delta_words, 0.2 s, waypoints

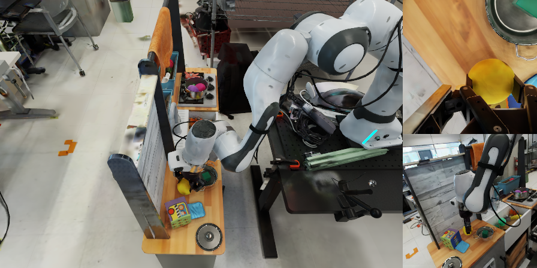R -51 845 440, -19 98 -2, 83 15 -53, 52. Camera 895, 1 77 64, 100 -1 0

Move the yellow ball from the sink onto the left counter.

R left 13 down 10 near 2 tipaway 1 tipleft 1 close 40
